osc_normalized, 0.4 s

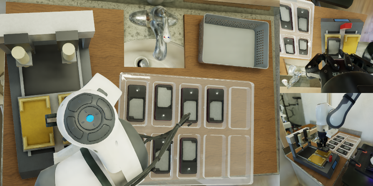R 427 218 127, -1 2 -100, -17 99 3, 54. Camera 435 236 868, 8 -23 -97, 6 -97 23

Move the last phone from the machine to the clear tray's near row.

[-0.080, -0.359, -0.003, 0.004, -0.006, -0.029, 0.68]
